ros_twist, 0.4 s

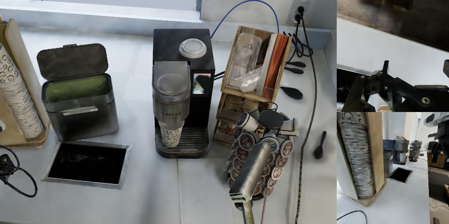R 342 148 207, -7 6 -100, -29 95 8, 88. Camera -86 -388 1039, 66 6 -75, 9 -100 0

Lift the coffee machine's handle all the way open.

twist: {linear: {x: 0.048, y: -0.145, z: 0.085}, angular: {x: 0.02, y: -0.31, z: -0.11}}
gripper: {position: 0.055}
